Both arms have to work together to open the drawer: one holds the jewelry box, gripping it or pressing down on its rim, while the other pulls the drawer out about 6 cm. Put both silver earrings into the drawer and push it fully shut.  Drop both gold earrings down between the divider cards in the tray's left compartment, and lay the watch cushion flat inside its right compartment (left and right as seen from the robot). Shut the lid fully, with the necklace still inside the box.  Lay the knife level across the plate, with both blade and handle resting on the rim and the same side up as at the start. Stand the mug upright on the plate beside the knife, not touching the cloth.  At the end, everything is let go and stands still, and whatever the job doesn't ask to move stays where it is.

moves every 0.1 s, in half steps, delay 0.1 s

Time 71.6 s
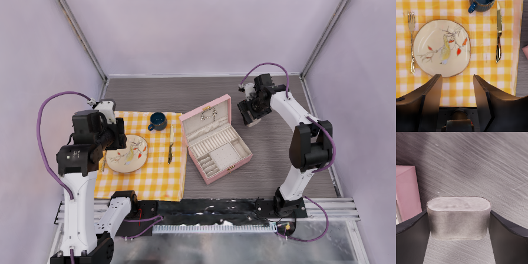C560 R558711387473592529578502563069 L428668344501567574600499499040

R456468401506370513490
R453470394504370513490
R445472389503372514490
R439474385501372515490
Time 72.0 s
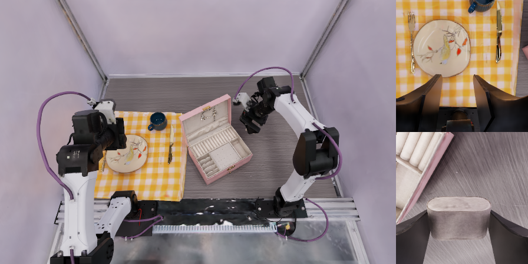C560 R555708375461591511533503595069 L428668344501567574600499499040

R429476383499374516490
R429474386500376518490
R433478404502394517490
R437480422504408518490
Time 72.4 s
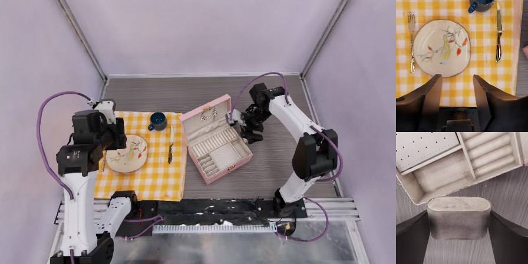C560 R546707360460591485472504596069 L428668344501567574600499499040

R451498441501440515490
R466516452495464513490
R478516464493482512490
R481506474495488513490
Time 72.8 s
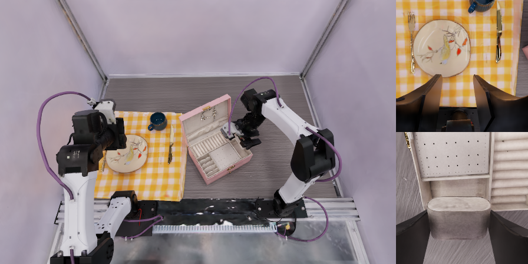C560 R544710355463590477456505589069 L428668344501567574600499499040

R478492486498492514490
R476490487498492514490
R478490486498494514490
R478490486498494514490
